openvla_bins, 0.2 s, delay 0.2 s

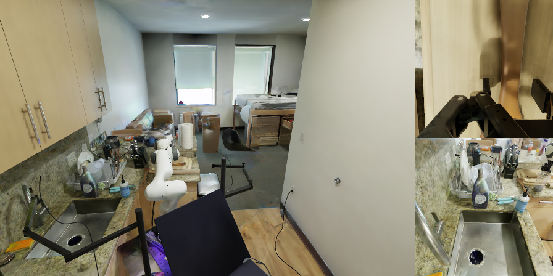R -389 271 2030, -1 89 45, -13 -44 89, 53. Camera 1156, 0 -94 -34

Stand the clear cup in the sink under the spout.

128 124 126 128 128 128 154
